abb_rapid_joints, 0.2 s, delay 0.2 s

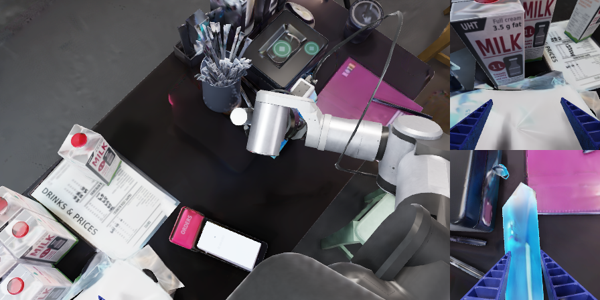R joints -21 -50 27 -96 -22 94 24, 319 -452 44, 5 -54 -84, -99 -10 0, 44. L joints 25 11 -6 -133 14 47 94, 343 214 112, 79 -14 -59, -15 -99 3, 103. Camera 156 -31 1038, 22 -23 -95, -73 -69 0
T_ROB_R: MoveAbsJ [-21.1,-49.9,26.8,-96.2,-21.6,94.3,23.7], vmax, fine, tool0;
T_ROB_R: g_MoveTo 44.3;
T_ROB_L: MoveAbsJ [24.5,11.0,-5.7,-132.5,13.9,46.7,94.4], vmax, fine, tool0;
T_ROB_L: g_MoveTo 103.4;

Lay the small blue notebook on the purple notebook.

T_ROB_R: MoveAbsJ [-0.5,-64.7,28.0,-116.6,-18.2,77.7,17.3], vmax, fine, tool0;
T_ROB_R: g_MoveTo 0.0;
